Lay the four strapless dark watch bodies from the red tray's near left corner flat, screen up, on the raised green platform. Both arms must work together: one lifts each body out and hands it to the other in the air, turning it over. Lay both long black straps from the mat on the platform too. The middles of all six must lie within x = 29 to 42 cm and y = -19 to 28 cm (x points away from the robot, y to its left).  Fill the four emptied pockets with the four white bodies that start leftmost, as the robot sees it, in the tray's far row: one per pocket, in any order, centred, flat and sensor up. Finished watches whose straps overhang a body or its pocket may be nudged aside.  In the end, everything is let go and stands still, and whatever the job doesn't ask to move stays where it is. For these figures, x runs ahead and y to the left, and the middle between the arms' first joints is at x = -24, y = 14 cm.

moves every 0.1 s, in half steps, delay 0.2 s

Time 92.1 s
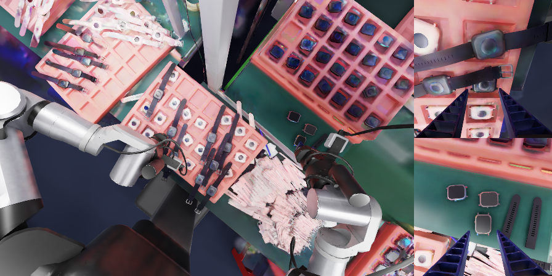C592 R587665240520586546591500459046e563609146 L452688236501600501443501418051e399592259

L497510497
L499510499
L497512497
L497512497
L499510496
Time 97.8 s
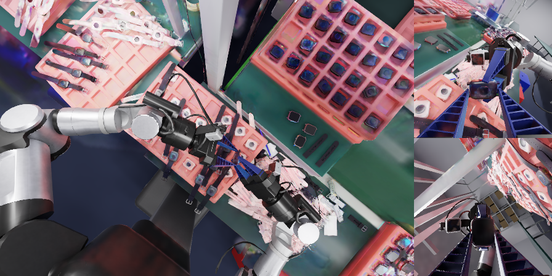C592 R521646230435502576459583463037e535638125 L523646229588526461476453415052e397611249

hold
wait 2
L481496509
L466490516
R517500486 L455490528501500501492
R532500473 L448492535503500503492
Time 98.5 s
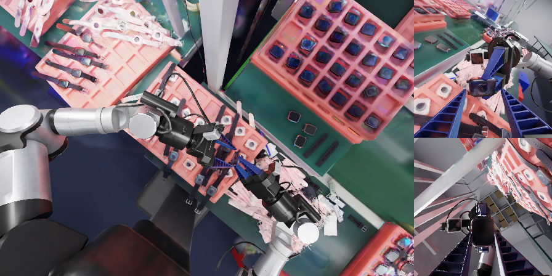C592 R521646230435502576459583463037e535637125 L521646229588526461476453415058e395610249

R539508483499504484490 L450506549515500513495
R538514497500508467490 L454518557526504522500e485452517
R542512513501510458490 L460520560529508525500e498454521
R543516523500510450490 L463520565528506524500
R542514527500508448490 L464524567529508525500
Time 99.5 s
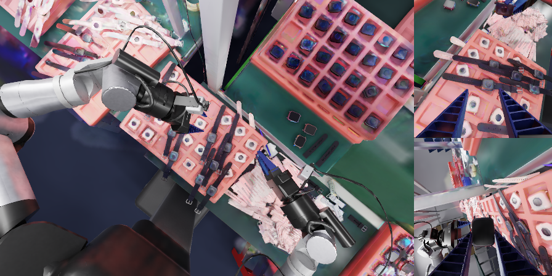C592 R542653235457540581514592462036e546631122 L497656258566569471479481404050e391590256

R539514527490494449490 L464524567523512528500
R537514528489494450490 L464524564523512528500
R540516528485492451490 L464524564522514526500e535506511
R537514528482488451490 L464524564520516528500e539510510
R542516527480488453490 L465522565519514529500
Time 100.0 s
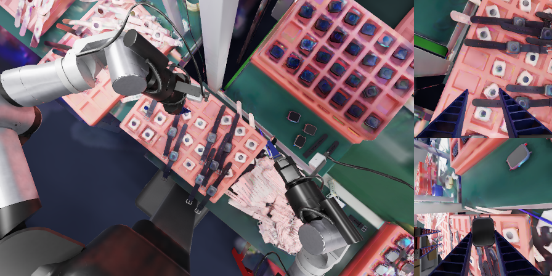C592 R553658242480563575555570455036e554624130 L485664275542589482470495405050e399587260

R540518525479488454490 L463522565519514529500
R540520525476486454490 L461524564519514529500
R539520527473484457490 L461524564517514530500
R535524522473486460490 L464524561515516530500
R531526518473486462490 L464524561513516532500
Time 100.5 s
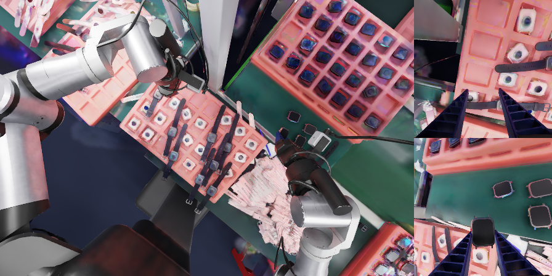C592 R565662249504580559583530454036e559615146 L474671292514599496457502410050e411589262

R525542515480488475490 L473530547511510523500
R526554514489494486490 L482534533507506516500
R518560502493500493490 L490538518503504509500
R506554500 L498540507
R500532497 L497526503
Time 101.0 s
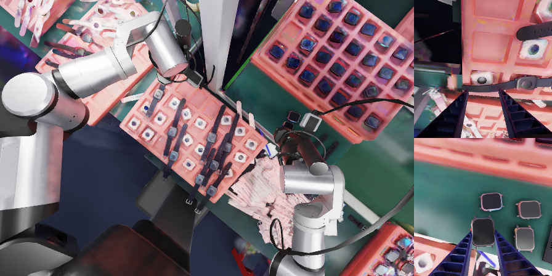C592 R572672254520586547591501459036e556610159 L467679304493600505447500416050e423592263

R500514494 L496508498
hold
hold
hold
hold
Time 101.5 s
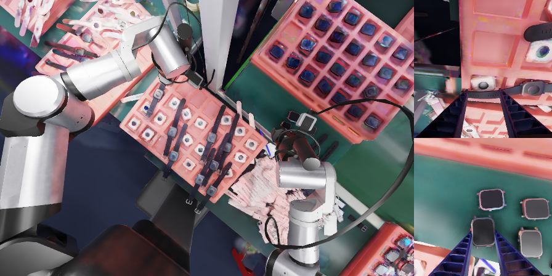C592 R572677254520586546591500459036e554612160 L467683305493600505446500416050e424594262

L496510501
L490520501500504500500
L490520501
L489510502
L486504505
L484502507
L491500503
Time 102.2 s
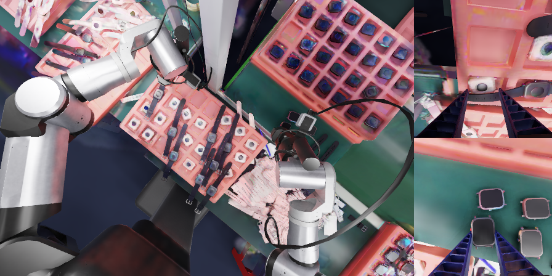C592 R572677254520586546591500459036e554612160 L464686305493600505445500417050e423595262

hold
Le500490503
L503506500e503492503
L501508504
L501512499
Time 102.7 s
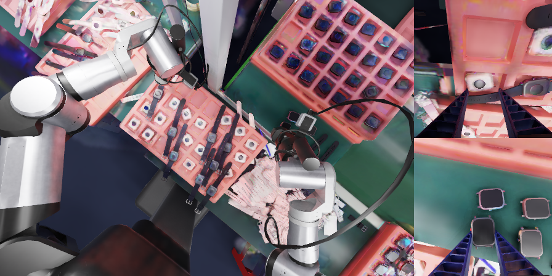C592 R572677254520586546591500459036e554612160 L462687306493600505445500416050e422594262

L501508499
L499508496500500500492
L497506497500500500492
L496506496500500500495
L495506494
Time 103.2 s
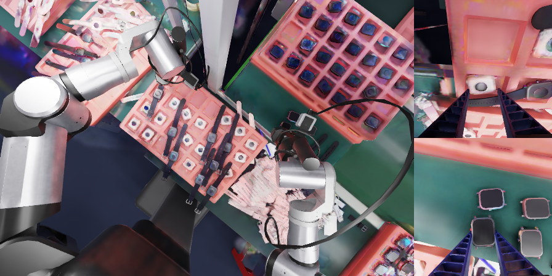C592 R572677254520586546591500459036e554612160 L463689306493600505445500417045e423595262

L495506494
L496506496
L496498496499500501507
L497490497499500501507
L500484500500500500505e500478506
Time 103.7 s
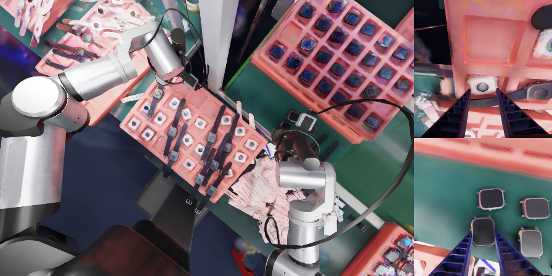C592 R572677254520586546591500459036e554612160 L462689306493600506445501417044e422594262

L504480502e500476506
L501488501
hold
hold
hold
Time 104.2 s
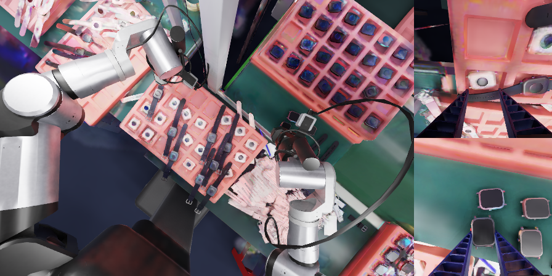C592 R572677254520586546591500459036e554612160 L462686306493600506445501417049e421591263

hold
hold
hold
hold
R500500500500500500514 L506502503
